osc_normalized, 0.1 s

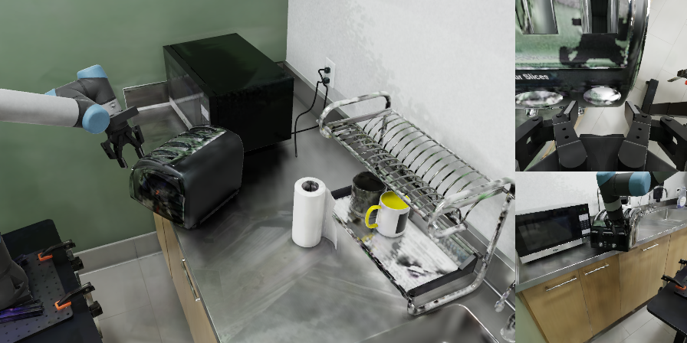R 468 128 138, 14 -40 -91, -94 -33 0, 58. Camera 122 -1112 1009, 44 67 -60, 83 -55 0

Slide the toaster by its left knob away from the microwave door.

[-0.010, 0.023, 0.021, 0.000, 0.000, 0.000, -0.36]
